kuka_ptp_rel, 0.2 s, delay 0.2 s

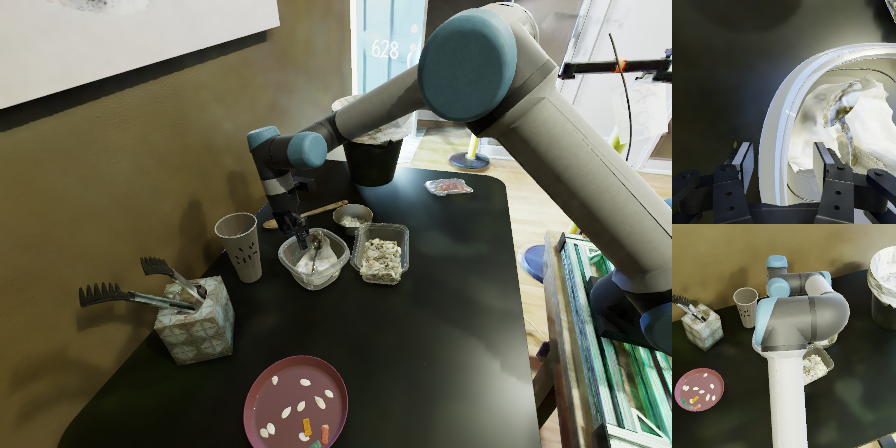R joints -193 -38 68 -106 -87 102, 721 -17 68, -24 11 -97, -87 42 26, 45. Camera 342 555 627, 33 -73 -60, -92 -38 -6

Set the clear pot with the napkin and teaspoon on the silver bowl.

PTP_REL {A1 0.04, A2 0.04, A3 -0.07, A4 0.04, A5 0.01, A6 -0.02}
GRIP(40.5)
